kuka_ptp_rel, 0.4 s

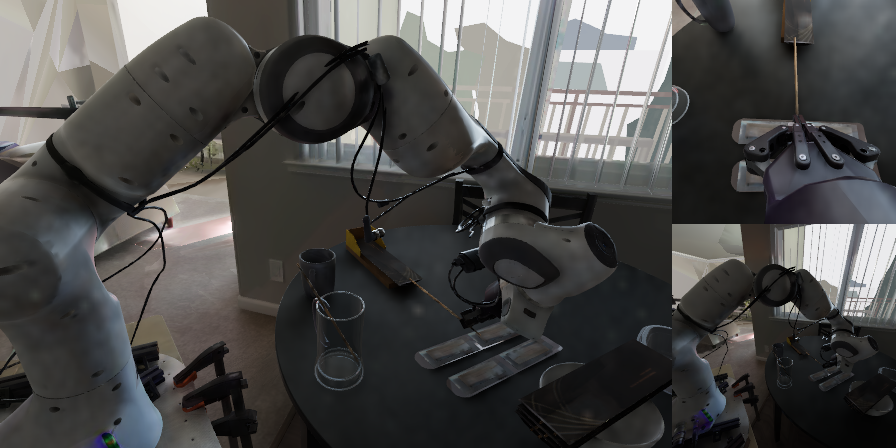R joints -15 51 -6 -86 47 118 49, 661 -100 51, 7 60 -80, 99 -12 -1, 5. Camera 52 -504 562, 51 76 -39, 83 -56 1

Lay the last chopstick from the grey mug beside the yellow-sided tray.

PTP_REL {A1 0.08, A2 0.09, A3 0.17, A4 -0.03, A5 0.20, A6 -0.01, A7 0.02}
GRIP(0.2)
